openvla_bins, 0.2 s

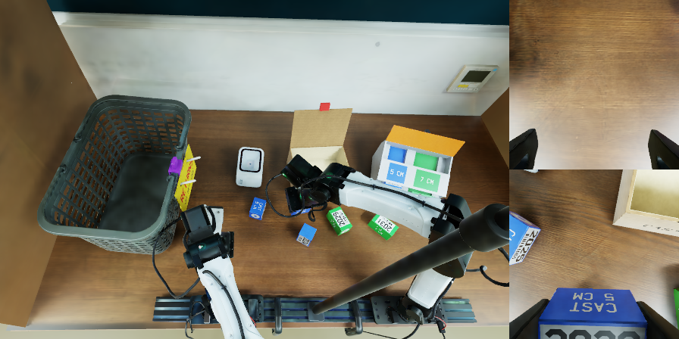R 132 91 902, -12 22 97, 96 -20 17, 57. L -118 205 856, -5 13 99, 100 0 5, 75. Camera 940, 4 -54 -84

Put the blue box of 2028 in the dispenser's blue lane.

139 118 129 130 131 132 132 128 128 128 128 128 128 194
